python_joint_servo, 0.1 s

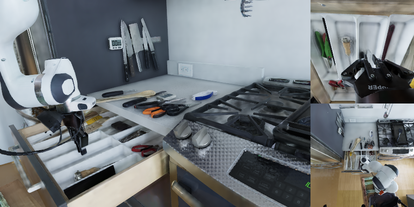R joints 36 9 -5 -157 -10 170 45, 338 209 -93, 5 -2 -100, 6 100 -2, 25. Camera 48 -498 321, 66 67 -33, 69 -72 -7
arm.servo_j([0.634, 0.154, -0.089, -2.742, -0.180, 2.959, 0.777])
arm.gripper.move(0.025)

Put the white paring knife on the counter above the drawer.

arm.servo_j([0.633, 0.223, -0.113, -2.683, -0.200, 2.998, 0.797])
arm.gripper.move(0.026)
